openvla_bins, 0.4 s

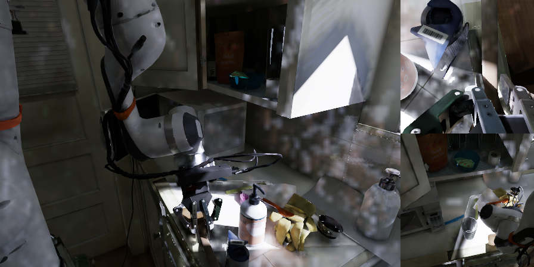R 8 270 587, 18 97 -13, -95 14 -27, 27. Camera 511, -3 -93 -38

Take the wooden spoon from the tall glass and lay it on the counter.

128 129 128 128 128 128 14
